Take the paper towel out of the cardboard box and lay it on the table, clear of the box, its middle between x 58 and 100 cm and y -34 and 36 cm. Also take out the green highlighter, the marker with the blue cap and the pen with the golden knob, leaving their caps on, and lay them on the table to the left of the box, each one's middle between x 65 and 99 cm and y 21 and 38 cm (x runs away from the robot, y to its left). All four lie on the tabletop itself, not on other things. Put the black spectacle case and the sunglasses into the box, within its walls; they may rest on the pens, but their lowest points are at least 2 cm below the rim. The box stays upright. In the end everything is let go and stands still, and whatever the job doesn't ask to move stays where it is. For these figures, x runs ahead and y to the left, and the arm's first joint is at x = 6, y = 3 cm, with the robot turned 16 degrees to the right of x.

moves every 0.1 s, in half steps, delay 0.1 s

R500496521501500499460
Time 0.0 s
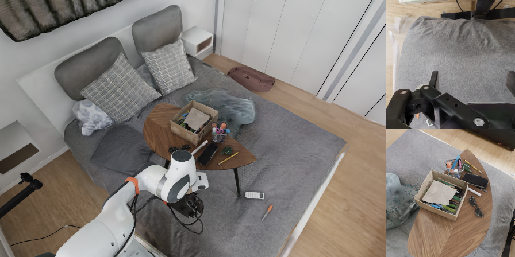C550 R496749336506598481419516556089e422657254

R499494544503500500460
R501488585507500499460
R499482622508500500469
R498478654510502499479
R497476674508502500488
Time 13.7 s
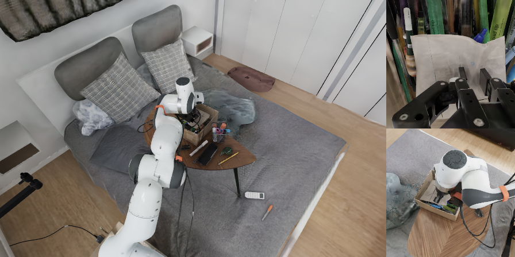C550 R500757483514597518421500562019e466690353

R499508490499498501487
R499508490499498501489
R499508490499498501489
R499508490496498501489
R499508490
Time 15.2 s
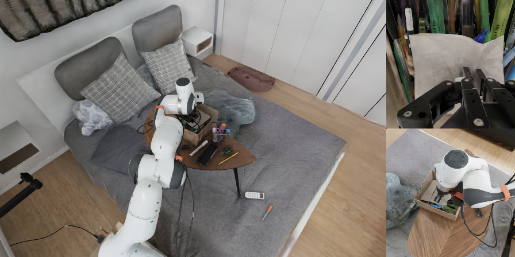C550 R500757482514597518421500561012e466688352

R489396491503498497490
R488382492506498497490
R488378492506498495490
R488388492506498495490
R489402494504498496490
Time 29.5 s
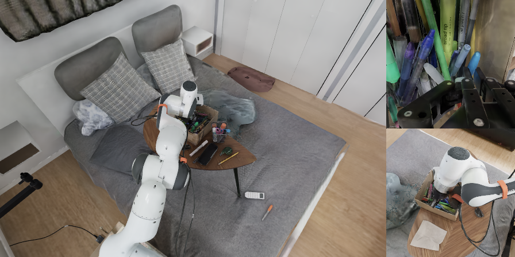C550 R489757493492594534423472558011e469689351

R468362456502488487490
R446348430504482480490
R405388400504476475490
R379434377506474471490
R366476359506472468490
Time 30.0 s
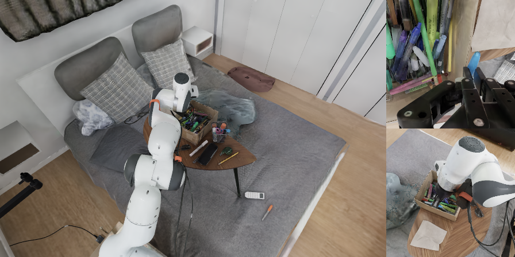C550 R481738490496592540417475550011e464678344

R363502344506472468490
R363524332503472468490
R366534330505474466490
R391554351507478469490
R414570373509482474490
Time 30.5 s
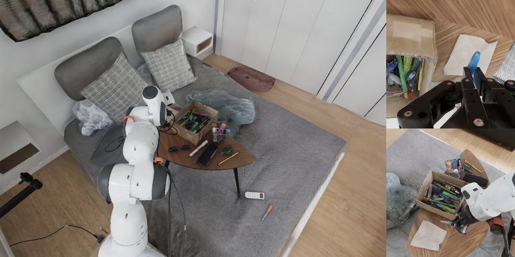C550 R454739472505588546406488531011e453660326

R450584408508488479490
R478590436508492485490
R498578462506494489490
R503564479505496493490
R500548492504498496490
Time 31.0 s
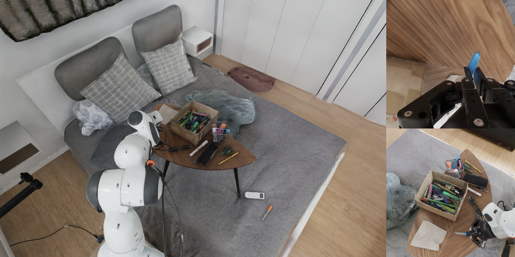C550 R444757458509586551402498521011e449656320

R499538499
R497530500
R497524503
R498516504
R498510504
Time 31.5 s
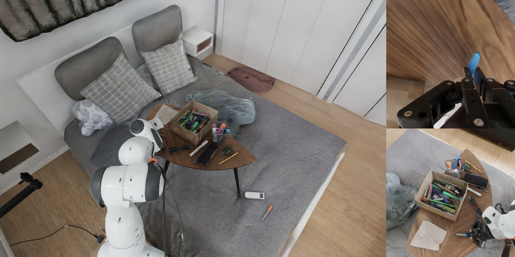C550 R444767457509585552402499520011e450658324

R501506504
R501502504
R501496504
R501490504
R501490504
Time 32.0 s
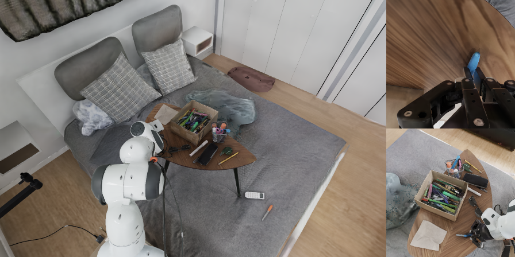C550 R444771457509585552402499520011e450659326

R501490504
R501490504502504496514
R501490504502504496512
R501490504500502497512
R503488506
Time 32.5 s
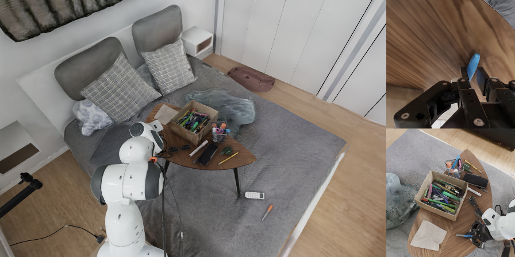C550 R444771457510585552402499520021e449659326

R504488504
R504492502
R503496500
hold
hold
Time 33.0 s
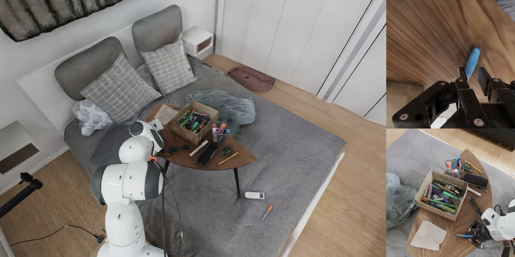C550 R444770458511584553402500521023e449659326

hold
hold
hold
hold
hold
hold
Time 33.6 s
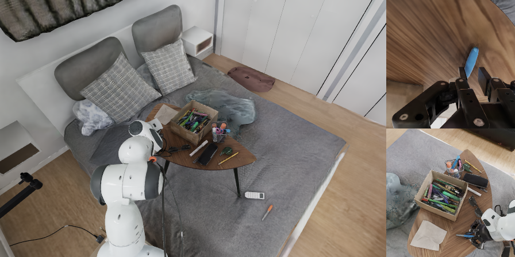C550 R444769458511584552402500521023e449659326

hold
hold
hold
R496482487
R496464477
R501426465494506500500
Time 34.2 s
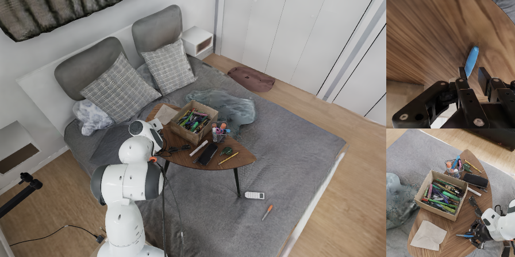C550 R444768458511584552402499521023e449658325

R504396453490510498500
R519364456482518498500
R532346461475524496500
R573366483470530497500
R610396509470534500500
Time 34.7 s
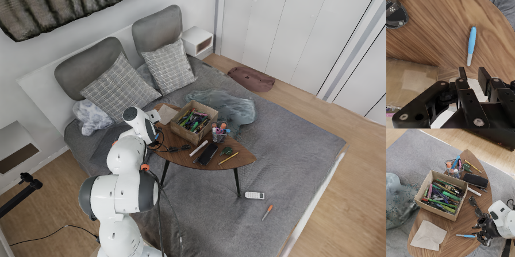C550 R447748451517589542405503532023e447653314

R641448535473532503500
R661488554474532504500
R669514569476530506500
R670524576476530506500
R668522580476530506500
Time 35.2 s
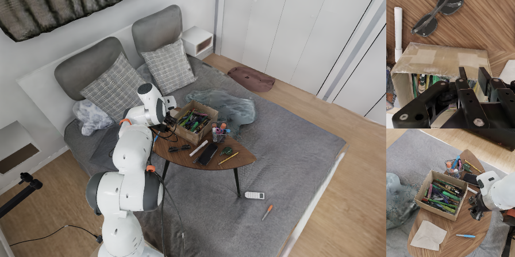C550 R473736451524595521415510552023e451656319

R667518582476530506500
R649534576478526506500
R632552573478524506500
R593570562483516508500
R561578553487510506500
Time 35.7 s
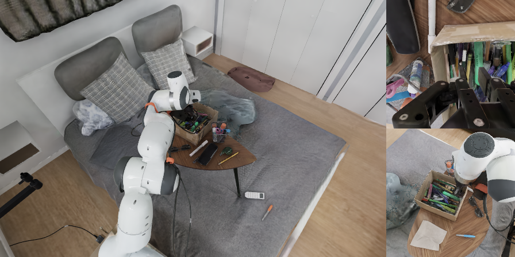C550 R501740458521598501425516564023e461670338

R533558543493504504500
R518534532
R511514525
R507504520
R506504516
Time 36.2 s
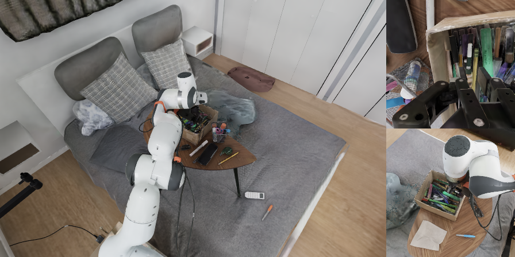C550 R506748462518598495427516566023e465682348

R505508514
R504510513
R505510509
R505506506
R504502502
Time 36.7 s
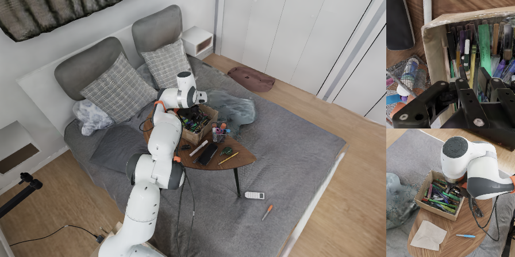C550 R506748464519598496426517566023e465684349

R504498499
R503496497
R500496497
hold
hold
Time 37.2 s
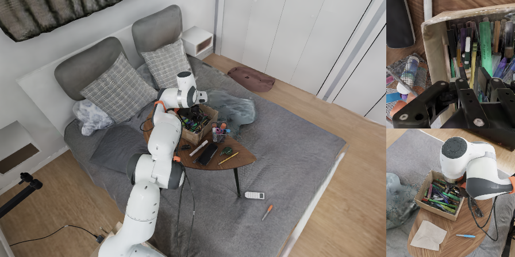C550 R507748464519598496427517566023e465685350

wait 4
R500518497
R503536497
R507552496
R510564499
R513560502
R513552502
R513542502504502499500
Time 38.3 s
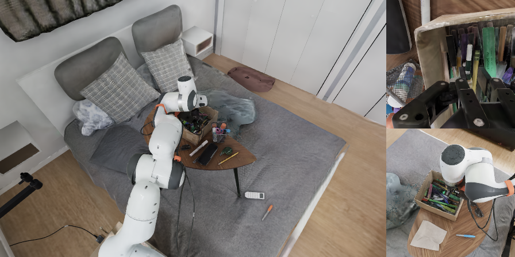C550 R507756463519598494426518565023e465685350

R513536502506502497500
R511526503506504497500
R508518503506504497500
R508510503504504499500
R507510502504504499500
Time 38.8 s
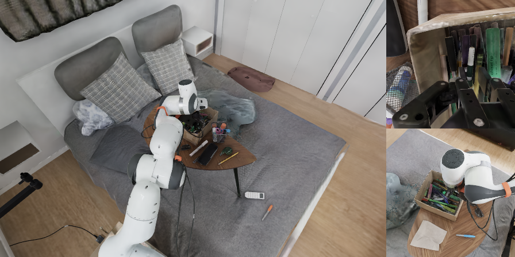C550 R508760463519598494426518564023e466685350

R507510502504504499477
R507510502504504499477
R507510499504504499481
R507510496501504499490
R505510493500502500493
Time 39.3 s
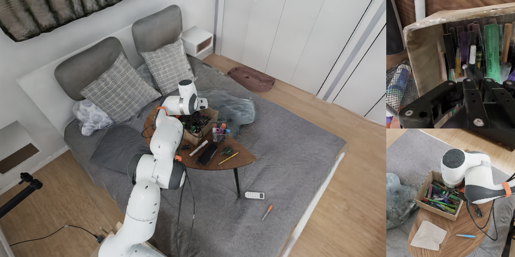C550 R508760464519598496426517566008e466685350

R503510495500500500493
R502510496500500500493
R502510496
R502510496
R502510496
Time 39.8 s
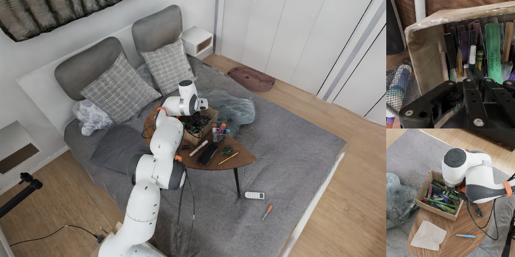C550 R509760464520598497427517566008e466684349

R502510496
R502510496
R502510496
R502510496
R502510496
R499492493
R498472491
R492440488
R489408485497496500493
R471366486500488500493
R454338490501480501493
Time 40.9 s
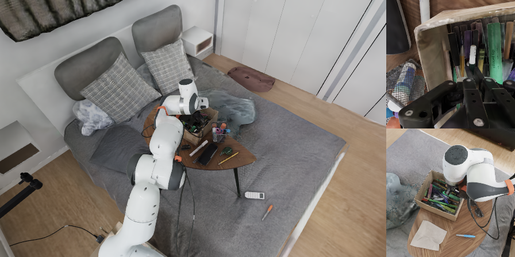C550 R509756463520598497427517567008e465682348

R406366506503474500493
R366406521504470502493
R334454533503468500493
R320484535501466501493
R322494538503466500493
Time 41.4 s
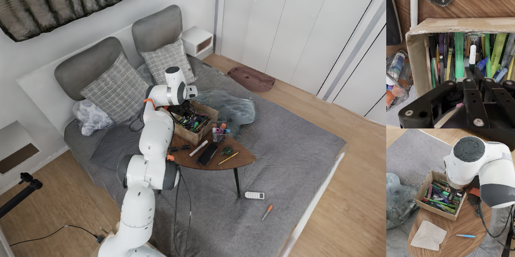C550 R490738466519598504419513557008e460675344

R329492540504468499493
R336488542506470497493
R338484543509472498493
R336488547509472498493
R336494550510472499493
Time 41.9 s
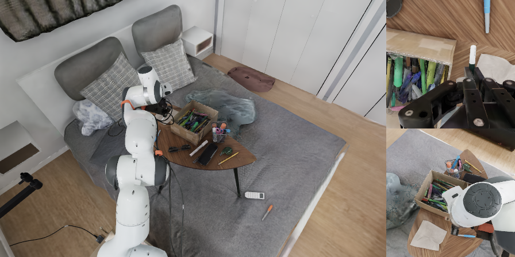C550 R456739473516598510409511541008e450675346

R356530549504474502493
R375560550498476504493
R421586544491482505493
R457598541488484505493
R482588534488486505493
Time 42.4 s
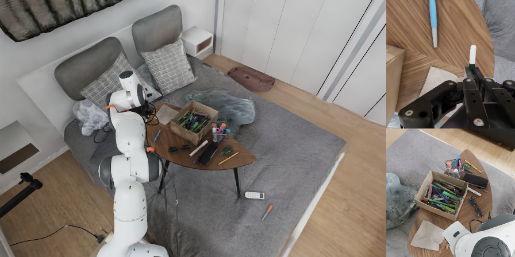C550 R432750476513599510405510528008e443681350

R491574529488488505493
R490552525491490505493
R489538521494490505493
R488526516496490504493
R488518513496492504493
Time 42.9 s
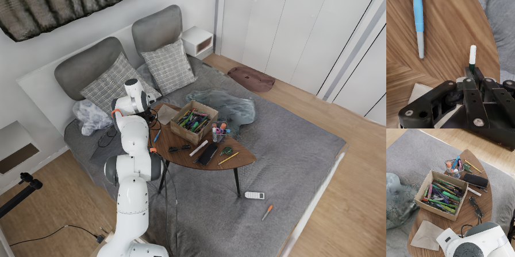C550 R431767479511599504403510524008e443691356

R488512513498492504493
R488508513500494503493
R488504516500494503493
R488502516503494503493
R488498516503494503493
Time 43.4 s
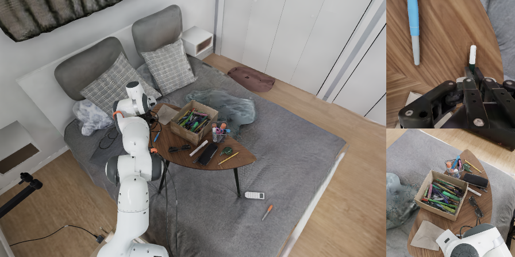C550 R431772478511599503403510524008e443693358

R489494515503494503493
R489490512501494501493
R489490512501494501493
R489490512501494501519
R489490512501494501519
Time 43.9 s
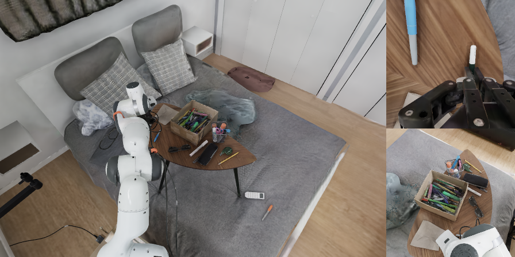C550 R431773479511599503403510523008e443694358

R492490512501494501518
R492494509500496503509
R495496507
hold
hold
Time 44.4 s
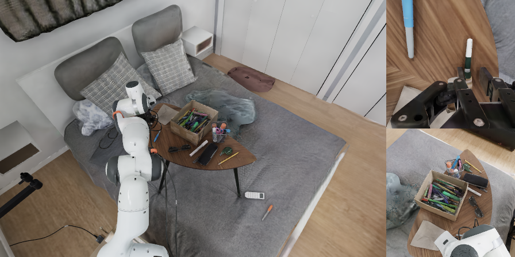C550 R430772481510599505403509521027e442695358

R499500496
R499498496
R499498496
hold
hold
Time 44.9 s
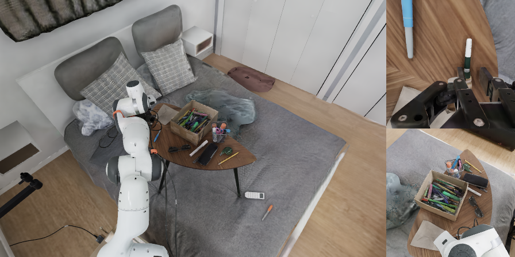C550 R430772481509600504403508521027e442696359

hold
R500480497
R497460497
R499422496504502496500
R500392494509504495500
R515360489515510489500
R529342485519518485500
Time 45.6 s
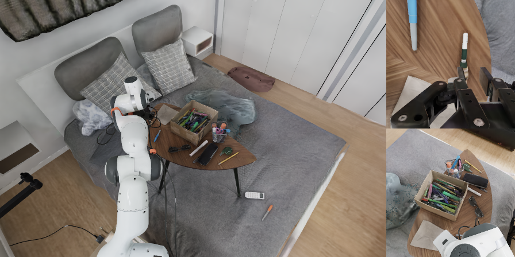C550 R429762481509599506403508521027e442694358

R572358473517524483500
R611386459512528481500
R649438450504528483500
R670476444496528487500
R680500443492528491500
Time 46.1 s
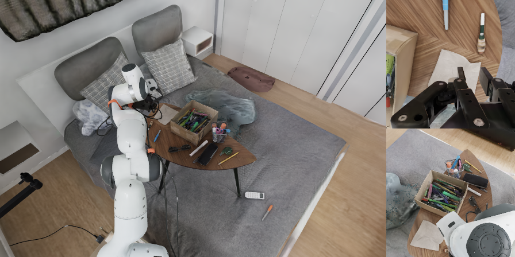C550 R442738480516598513406511532027e444682351

R677508443491526492500
R670508444491524492500
R665504444491522492500
R660504445490520495500
R659506447490520495500
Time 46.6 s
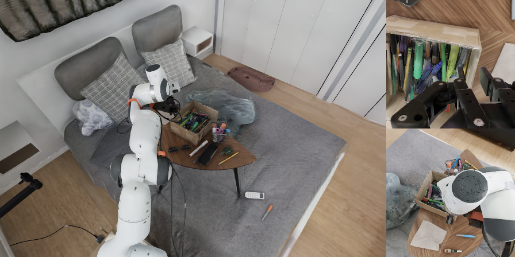C550 R475739473521598505413517546027e453680349

R633530454492516497500
R607554463493512498500
R565570477494508500500
R538576488496504501500
R517554498
